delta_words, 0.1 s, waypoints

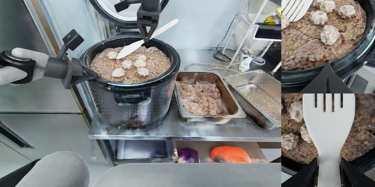R 23 213 497, -6 100 4, 17 -3 99, 35. L -149 278 355, 68 57 46, 56 1 -83, 0. Base. Camera 571, 0 71 70, 100 0 0

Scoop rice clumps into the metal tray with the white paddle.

R left 6 down 1 away 2 tipleft 1 close 13 L left 1 down 6 near 1 tipnear 1 B500500500
